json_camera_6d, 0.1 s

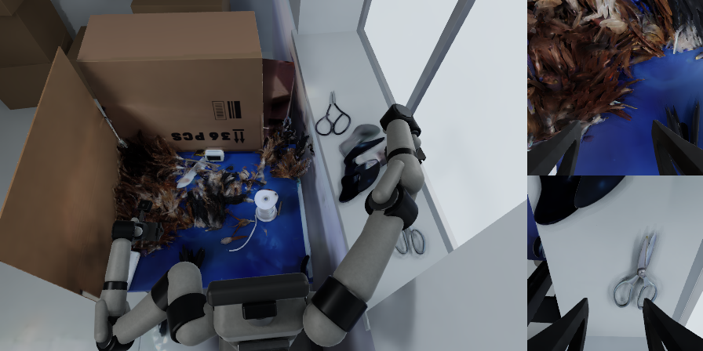R 422 -15 1028, 2 61 79, 99 -12 6, 43. L -414 212 1231, 19 18 97, 98 3 -20, 57. Camera 1282, -1 -53 -85
{"right": {"position": [0.422, -0.015, 1.028], "rotation": [-0.128, -0.785, 0.606, 0.991, -0.116, 0.059], "gripper": 0.043}, "left": {"position": [-0.414, 0.212, 1.231], "rotation": [0.066, -0.984, 0.167, 0.980, 0.033, -0.197], "gripper": 0.057}}

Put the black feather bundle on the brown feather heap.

{"right": {"position": [0.422, -0.015, 1.028], "rotation": [-0.129, -0.785, 0.606, 0.991, -0.117, 0.059], "gripper": 0.044}, "left": {"position": [-0.372, 0.261, 1.212], "rotation": [0.072, -0.973, 0.218, 0.960, 0.009, -0.279], "gripper": 0.069}}
